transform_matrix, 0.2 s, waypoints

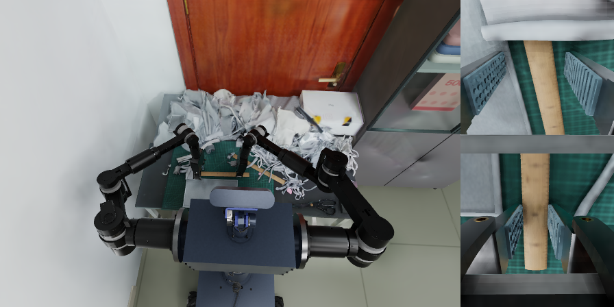R 447 15 18, -1 13 -99, 100 2 0, 25. L 436 223 20, 0 0 -100, 98 -17 0, 57. Camera -172 14 1360, 48 3 -87, 5 -100 -1
right matrix: -0.022 1.000 -0.007 0.447 0.992 0.023 0.127 0.015 0.128 -0.004 -0.992 0.018; gripper: 0.025
left matrix: 0.174 0.985 -0.004 0.436 0.985 -0.174 0.004 0.223 0.004 -0.005 -1.000 0.020; gripper: 0.057

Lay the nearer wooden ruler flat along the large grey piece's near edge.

right matrix: -0.020 1.000 -0.007 0.447 0.992 0.020 0.126 0.015 0.126 -0.004 -0.992 0.020; gripper: 0.000
left gripper: 0.056
